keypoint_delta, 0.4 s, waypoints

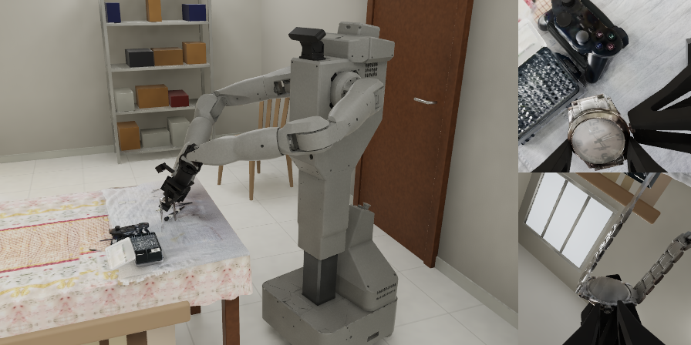R -335 719 1695, -9 0 -100, 85 53 -7, 13. L -325 714 1657, -49 87 9, 33 9 94, 40. Base. Camera 879, 0 34 94, 100 0 0

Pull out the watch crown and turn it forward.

R500498502511507499489493501 L501501501485495462511502537 B500500500
